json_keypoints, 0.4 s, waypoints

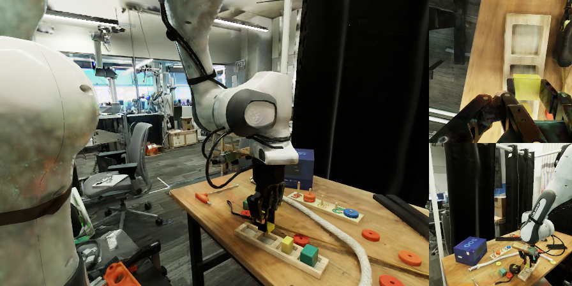R 425 -32 56, -2 2 -100, 99 11 -2, 29. Camera 34 -300 355, 64 74 -21, 75 -66 -3
{"arm": {"points": [427.1, -33.9, 176.1, 400.7, -34.4, 56.5, 449.4, -29.2, 55.8]}}

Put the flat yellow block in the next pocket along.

{"arm": {"points": [428.4, -37.5, 166.1, 418.6, -38.2, 46.1, 438.6, -36.4, 46.1]}}
